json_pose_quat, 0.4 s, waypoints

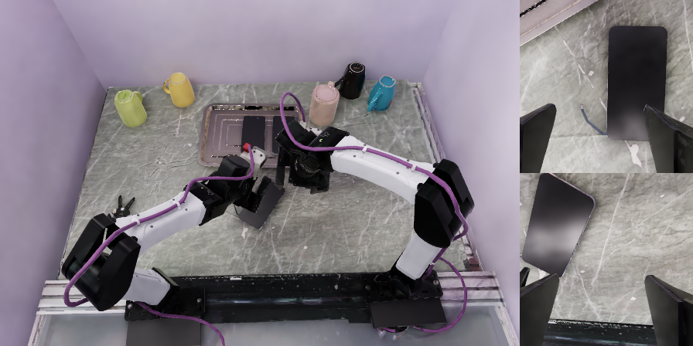R 260 -57 119, 34 8 -94, -14 -98 -14, 84. L 275 83 93, 62 -38 -69, -57 -82 -6, 85. Camera -187 61 965, 51 -2 -86, -7 -100 -2
{"right": {"position": [0.260, -0.057, 0.119], "rotation": [0.057, -0.981, 0.084, -0.168], "gripper": 0.084}, "left": {"position": [0.275, 0.083, 0.093], "rotation": [0.089, 0.874, -0.286, 0.383], "gripper": 0.085}}

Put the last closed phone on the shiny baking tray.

{"right": {"position": [0.255, -0.115, 0.113], "rotation": [0.073, -0.973, -0.033, -0.218], "gripper": 0.085}, "left": {"position": [0.281, 0.030, 0.068], "rotation": [0.125, 0.882, -0.275, 0.361]}}
